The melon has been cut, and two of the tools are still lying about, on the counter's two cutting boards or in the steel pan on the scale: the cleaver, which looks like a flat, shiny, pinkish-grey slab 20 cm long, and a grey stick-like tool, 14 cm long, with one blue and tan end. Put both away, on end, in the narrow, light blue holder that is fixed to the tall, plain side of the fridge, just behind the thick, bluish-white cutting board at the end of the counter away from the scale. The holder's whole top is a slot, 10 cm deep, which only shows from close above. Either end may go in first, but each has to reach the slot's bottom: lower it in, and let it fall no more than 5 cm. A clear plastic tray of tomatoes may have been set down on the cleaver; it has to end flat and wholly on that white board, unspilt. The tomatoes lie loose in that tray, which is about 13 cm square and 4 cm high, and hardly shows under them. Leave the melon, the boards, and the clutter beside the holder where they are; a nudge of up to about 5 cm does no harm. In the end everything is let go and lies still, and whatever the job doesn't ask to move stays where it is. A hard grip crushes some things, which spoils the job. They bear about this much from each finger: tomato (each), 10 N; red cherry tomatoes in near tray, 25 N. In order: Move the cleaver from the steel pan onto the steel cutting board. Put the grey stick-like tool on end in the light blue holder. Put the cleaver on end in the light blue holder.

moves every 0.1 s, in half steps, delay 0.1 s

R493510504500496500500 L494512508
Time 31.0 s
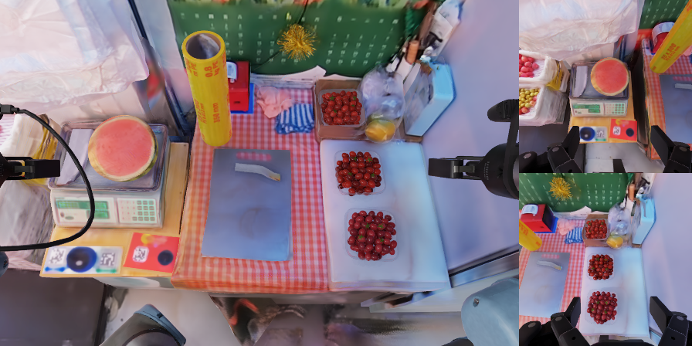C564 R589641322498586550600501502087 L407648322499588547600501500087

R484518511500490500500 L487526514
R466538520500480500500 L475552528502500499500
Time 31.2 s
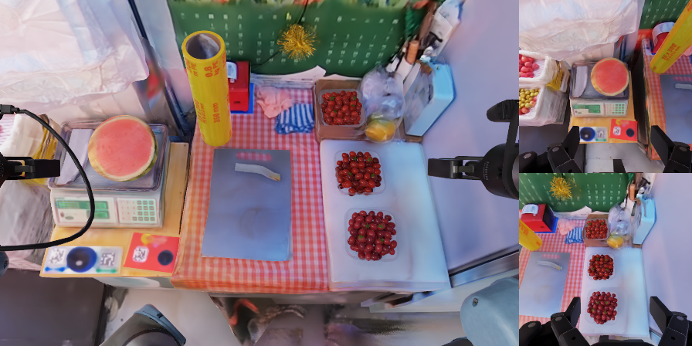C564 R588642322498586550600501503087 L406649322499588547600501500087

R456552527502474501500 L467568537
R438576538502464501492 L453594553504502499500
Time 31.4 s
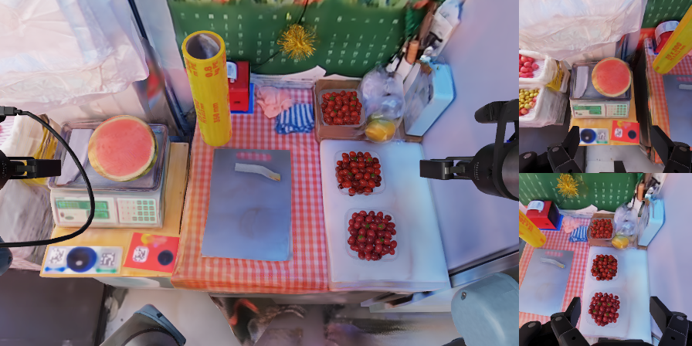C564 R585646324494586550600501510087 L404654325499588548600501500087

R426588546502458501492 L447608561504502499500
R413604554502450501487 L440622567506502498500
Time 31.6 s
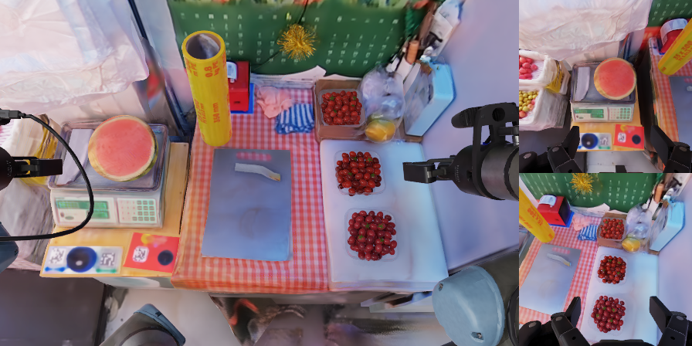C564 R579653328488586550598501521083 L399662330500587549600501499087

R408608557502446501495 L440624567506502498500
R406612558502444501490 L440624567
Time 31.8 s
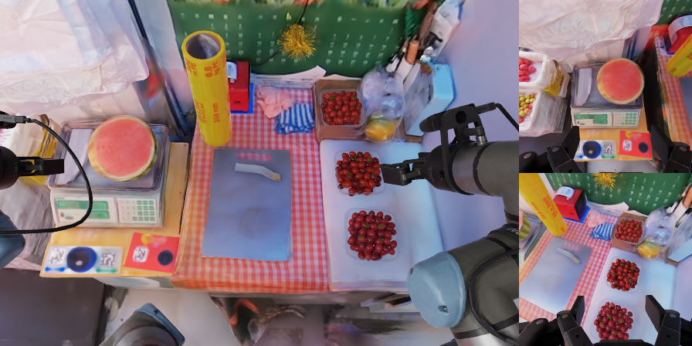C564 R571662333480585548593501537077 L394673336500586550600500499087

R406612558502444501495 L441624569504502501500
R406614558503446503490 L441624569504502501494
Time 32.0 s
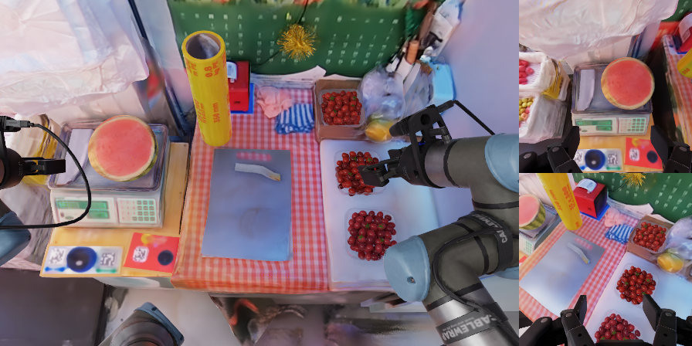C564 R563672338471585545585501553071 L388685342501586552600500498087

R406614558503446503495 L441626569506502498494
R408614556502446501490 L440624567506502498494
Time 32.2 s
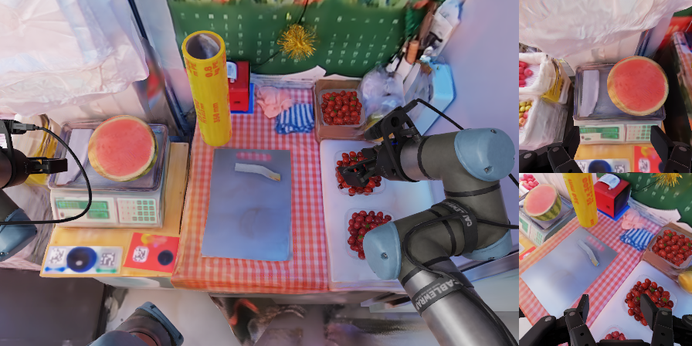C564 R554683344463584540574502567066 L383696349501585553600501498084

R408614556504444501494 L440624567
R406612556504444501490 L440624567504502499500
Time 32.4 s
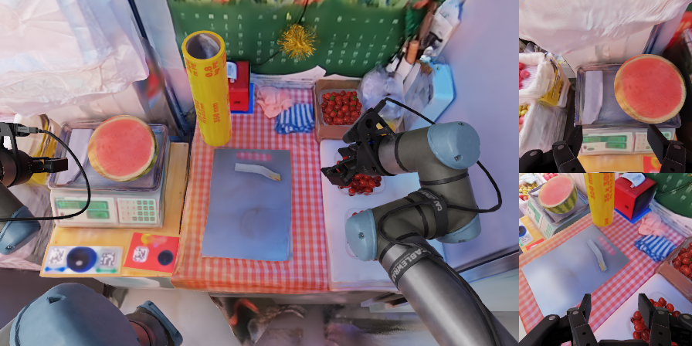C564 R546693349456583533562501579061 L377707355501584555600500497081

R406610558503444503495 L441624569504502499500
R414610549502454501492 L452622564506502498500
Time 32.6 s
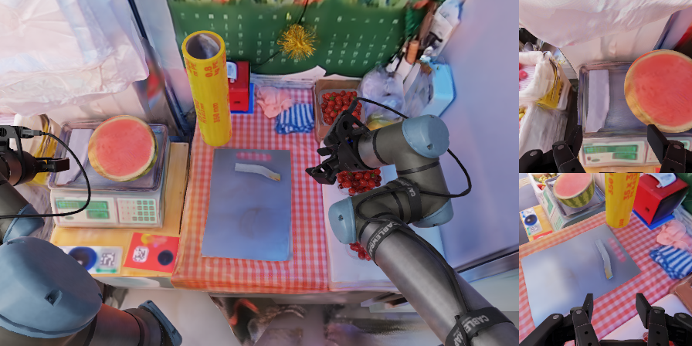C564 R537704354450583526547500588056 L372719361502583555600500497081

R425612542502464501500 L462620557
R443608527502478501500 L480610547
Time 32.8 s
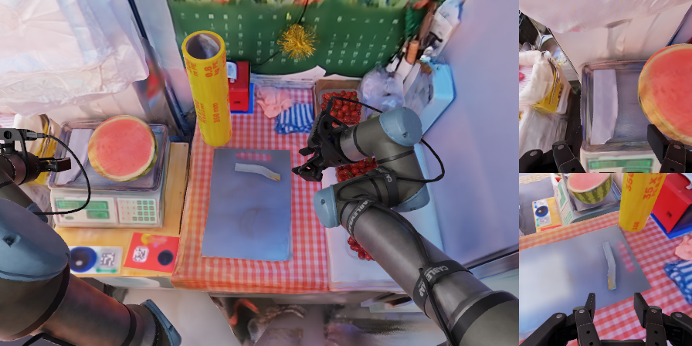C564 R530714359446582519533500594052 L367730367502582557600500496081

R454602520501488502500 L489600541
R470578511 L498578528
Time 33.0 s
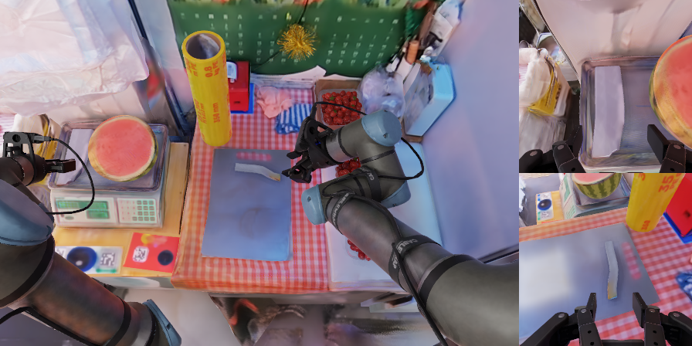C564 R524724361445582516527499596050 L365740371503582557600499496081

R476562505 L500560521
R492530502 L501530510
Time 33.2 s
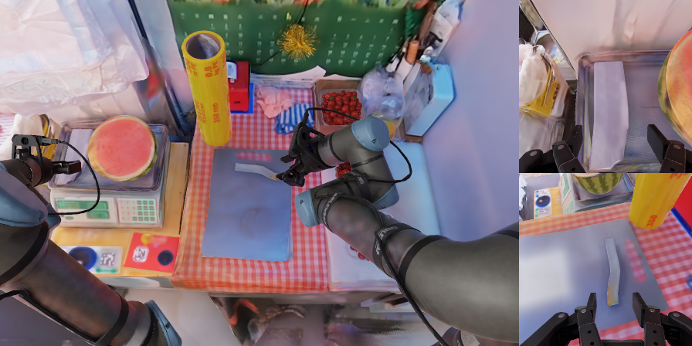C564 R522730362444582515526500597050 L365746373503582557600499496081

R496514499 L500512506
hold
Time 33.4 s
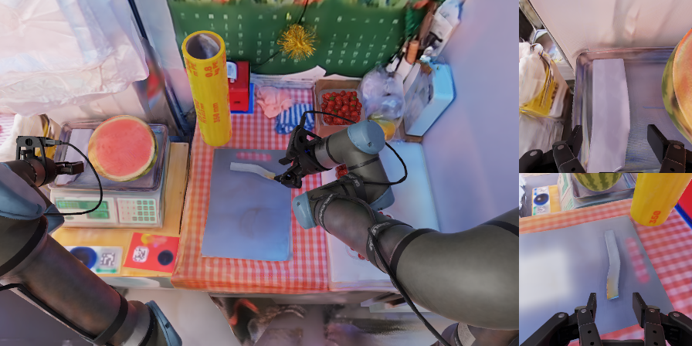C564 R521733362444582515526500596050 L365750374503582557600499496081

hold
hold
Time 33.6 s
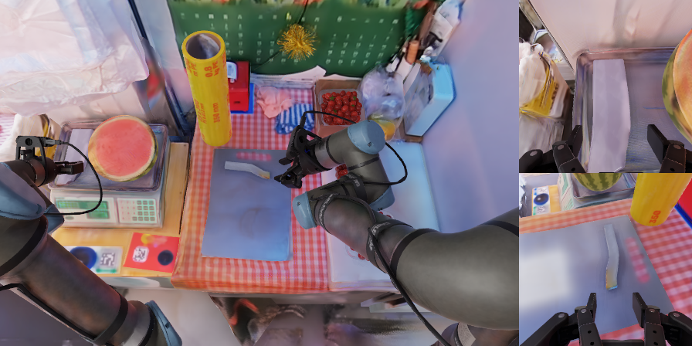C564 R521733362444582515526500596050 L365750375503582557600499496081

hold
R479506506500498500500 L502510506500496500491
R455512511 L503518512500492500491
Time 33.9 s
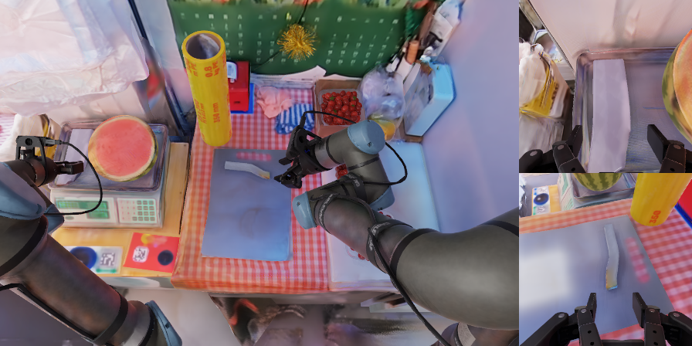C564 R521733362444582515526500597050 L365750375503582557600499496081

R446524513 L502526516501492502491
R453530511499498498500 L500526515
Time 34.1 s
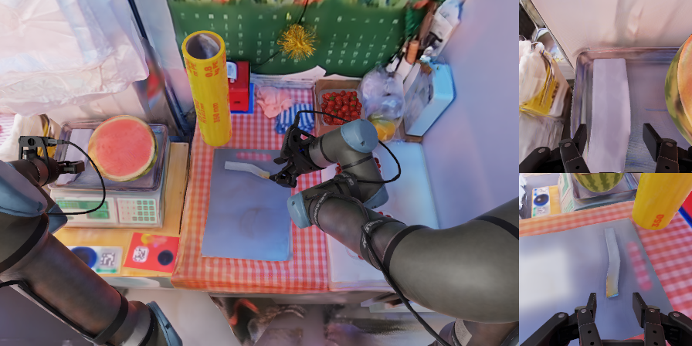C564 R516735363444582515525500597050 L365752376501582557600500499072

R469534509 L499528513
R477534507 L499528513
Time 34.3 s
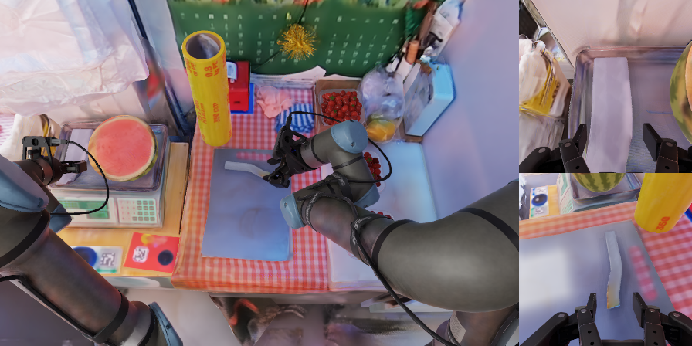C564 R512738364445582514525500597050 L365754377500582557600500500072

R487534504 L499530513
R487534504 L499528513
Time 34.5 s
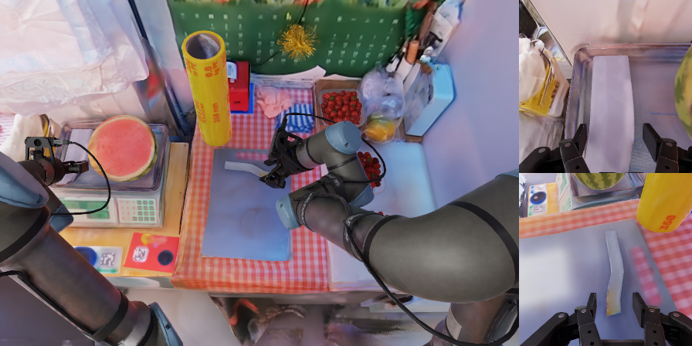C564 R510741365445582514525500597050 L365757378500582557600500500072

R492520502 L500518508
R496508501 L501506504
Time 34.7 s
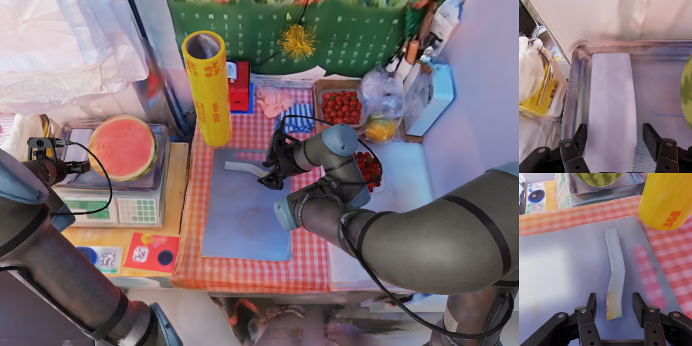C564 R509744365445582514525500597050 L365759379500582557600500500072

hold
hold
